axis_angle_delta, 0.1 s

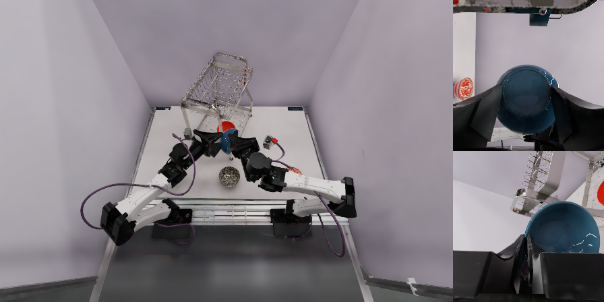R 230 -5 399, 98 21 3, 11 -33 -94, 5. L 259 49 338, 76 -65 0, 3 4 100, 70. Camera -191 9 982, 52 1 -86, 0 -100 -2

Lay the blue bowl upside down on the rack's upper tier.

right position: 0.0 0.0 -0.1; rotation: -0.56 0.08 0.82 0.4; gripper: 3.6
left position: -0.1 0.0 0.1; rotation: 0.45 -0.79 -0.41 0.6; gripper: 6.0
